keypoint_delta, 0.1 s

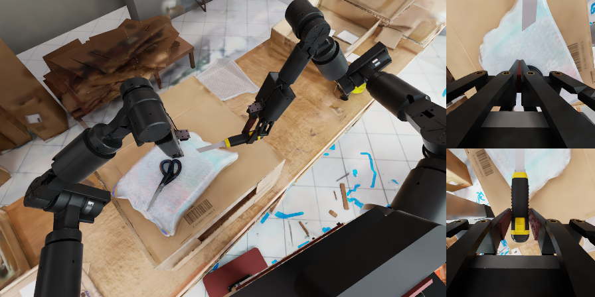R 84 654 436, -32 94 -10, -30 0 95, 34. L -139 675 378, 5 98 19, 32 16 -93, 0. Camera 1110, 0 86 51, 100 0 0

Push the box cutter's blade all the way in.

R502500503499499505503500495 L504500501500500500500500500
